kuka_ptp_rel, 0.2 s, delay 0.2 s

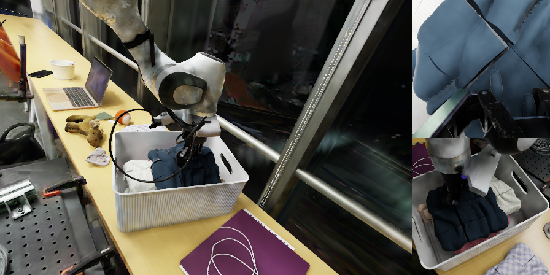R joints 8 30 -9 -110 7 140 55, 625 -11 127, 0 0 -100, 87 49 0, 41. Camera 292 -411 548, 60 63 -49, 78 -58 21

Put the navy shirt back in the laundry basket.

PTP_REL {A1 0.00, A2 -0.24, A3 0.00, A4 0.11, A5 -0.06, A6 -0.37, A7 -0.02}
GRIP(72.9)
